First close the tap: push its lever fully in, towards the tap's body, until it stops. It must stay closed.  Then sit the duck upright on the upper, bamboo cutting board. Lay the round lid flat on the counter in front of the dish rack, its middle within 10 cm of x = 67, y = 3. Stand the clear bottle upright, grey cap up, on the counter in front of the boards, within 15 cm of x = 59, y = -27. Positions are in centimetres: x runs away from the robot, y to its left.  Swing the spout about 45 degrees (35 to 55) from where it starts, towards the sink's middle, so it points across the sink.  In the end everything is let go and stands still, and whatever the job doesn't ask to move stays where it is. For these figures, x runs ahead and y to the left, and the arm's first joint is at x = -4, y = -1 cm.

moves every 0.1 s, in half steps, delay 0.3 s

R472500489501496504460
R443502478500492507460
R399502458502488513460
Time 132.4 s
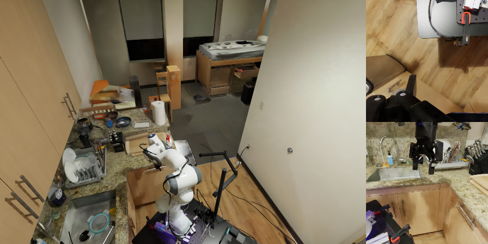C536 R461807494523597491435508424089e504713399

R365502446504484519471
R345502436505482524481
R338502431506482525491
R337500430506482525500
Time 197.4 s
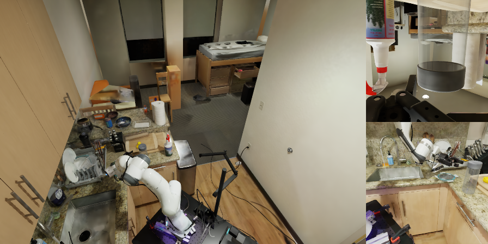C536 R385816549550514585414501551089e426734432

R460462337479446488500
R463464338476442488500
R460466337475438486500
R457466340473436488500
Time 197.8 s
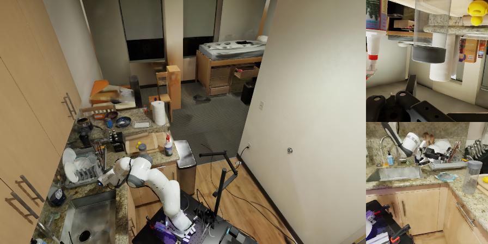C536 R374810525535518592406509534089e436724423

R454466339475436486500
R454466339476436488500
R453466340476436488500
R451466342478436487500
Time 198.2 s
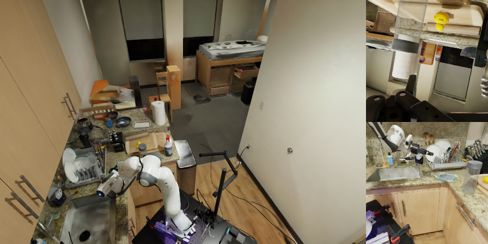C536 R366806500507527596402518502089e454714419

R450464343478436487500
R447462342478436487500
R447462342478438487500
R446464341478438487500
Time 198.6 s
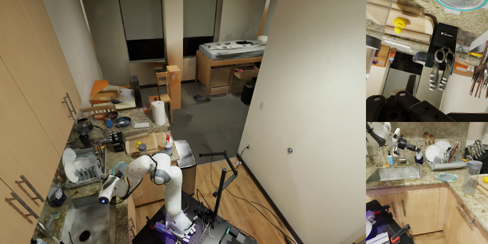C536 R357801475478539589408523468089e471710419

R447466340476440485500
R446468338476442485500
R444468339476442485500e516500498
R439466338476442485500e501500494
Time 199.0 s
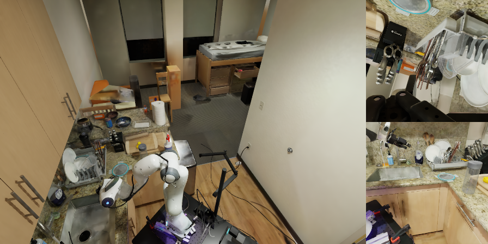C536 R349796450453550573427525436089e483709421

R433464340478442484500
R427460342479442486500
R423460340478442487500
R419464338478442487500
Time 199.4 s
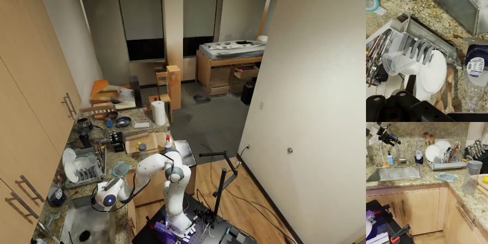C536 R342792424438562548454521414089e487709422

R412468339479442486500
R404470339479442486500
R386474345480446487500
R368476354483452490500
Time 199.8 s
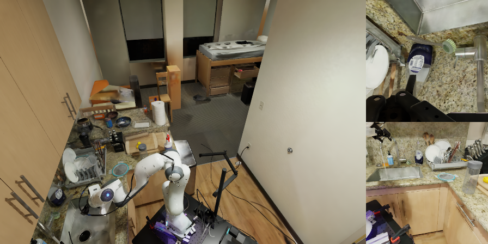C536 R336786399432570519486513402089e485709422

R348482381489464496500
R334488402494476499500
R347494432498488501500
R362498453
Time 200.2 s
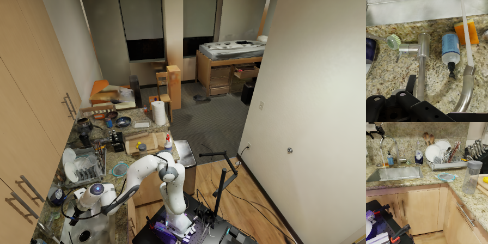C536 R327782376436577491515501401089e474709419

R400502473
R431500484
R455500494
R467498500
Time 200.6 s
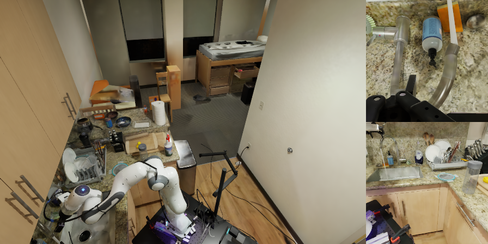C536 R310781366437576484525499403089e461712409

R473498500
R473500500
R476500498
R480502497
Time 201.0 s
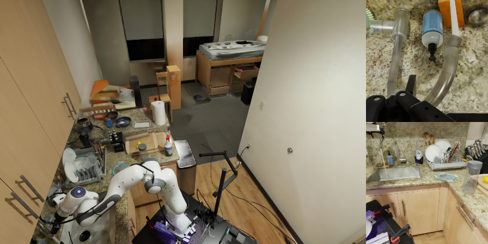C536 R306781365437576484525500403089e457713406

R486502498
R493500500
hold
R502496503
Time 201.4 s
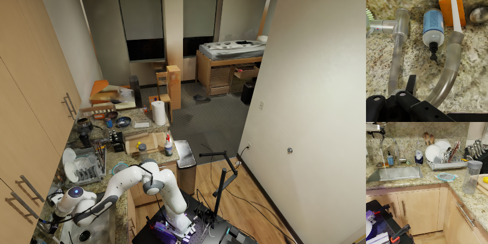C536 R304781365437577485524500403089e455714405

R505498504
R507498502
R507500502
R507500500
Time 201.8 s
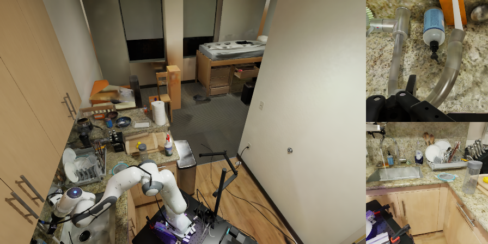C536 R302781364437576485523500403089e454715404

R507500500
R507500500
R507500500
R507500500
R507500500
R507500500
R507500500
R504502499
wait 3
